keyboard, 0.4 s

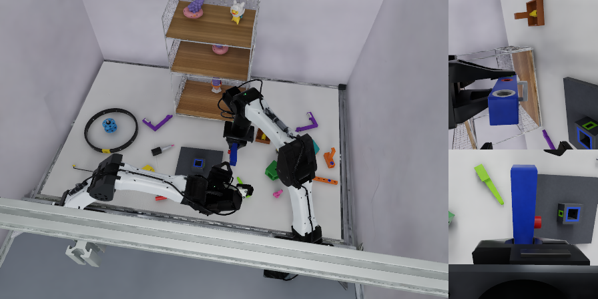R 41 1046 682, -17 98 -5, -98 -17 10, 22. L 8 1023 573, 29 41 87, -22 91 -35, 44. Camera 1202, 1 84 54, 100 -1 0

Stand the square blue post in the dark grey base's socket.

R> x22 L> d4 f2 s4
